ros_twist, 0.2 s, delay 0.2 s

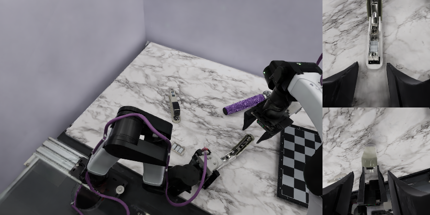R 345 -107 129, -2 -2 -100, -51 -86 3, 56. L 223 -27 18, 85 -48 -23, -50 -86 -3, 48. Camera -111 -6 726, 54 29 -79, 47 -88 -1

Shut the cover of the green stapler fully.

right_twist: {linear: {x: 0.000, y: 0.000, z: 0.000}, angular: {x: 0.00, y: 0.00, z: 0.00}}
right_gripper: {position: 0.056}
left_twist: {linear: {x: 0.017, y: -0.010, z: -0.001}, angular: {x: 0.00, y: 0.00, z: 0.00}}
left_gripper: {position: 0.048}
